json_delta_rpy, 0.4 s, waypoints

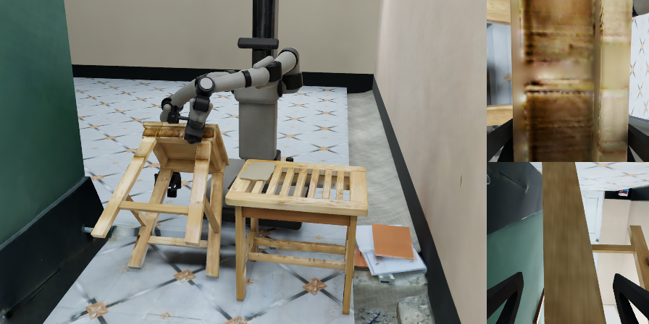R 247 -371 -335, 98 4 -19, -5 100 -1, 75. L 355 -182 -37, -63 -39 -67, -72 -4 69, 75. Camera 2079 452 510, -91 -23 -34, -24 97 0

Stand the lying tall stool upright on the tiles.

{"right": {"position": {"x": 30.1, "y": 3.7, "z": 20.0}, "rotation": {"roll": 0.5, "pitch": -7.7, "yaw": -0.5}, "grip": 0.84}, "left": {"position": {"x": 2.2, "y": 1.1, "z": -0.3}, "rotation": {"roll": 0.0, "pitch": 0.2, "yaw": 0.7}, "grip": 0.35}}
